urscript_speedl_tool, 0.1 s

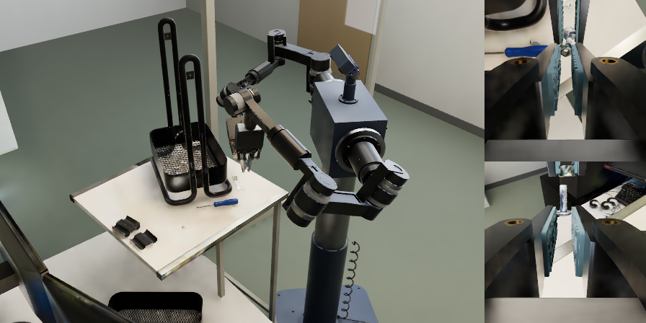R 13 1091 1557, 15 50 -85, -99 3 -15, 11. L 16 1055 1521, -5 95 29, 98 0 18, 8. Camera 1251, 0 56 83, 100 0 0

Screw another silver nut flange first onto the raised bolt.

speedl(in_tool([0.000, 0.000, 0.000, 0.00, 0.00, 0.00]), a=5) # right
rq_move(255) # right
speedl(in_tool([0.006, 0.003, 0.000, 0.00, 0.00, 0.00]), a=5) # left
rq_move(255) # left
